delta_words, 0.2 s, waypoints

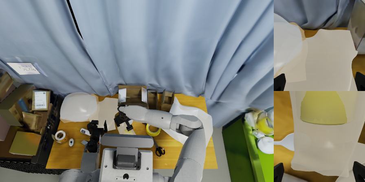R -83 1309 487, -1 100 1, -88 0 -48, 89. L -261 1256 466, 4 37 93, 100 -1 -4, 89. Camera 1398, 1 87 50, 100 -1 0

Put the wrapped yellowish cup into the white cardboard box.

R left 10 down 33 away 1 tipnear 1 ccw 1 L right 0
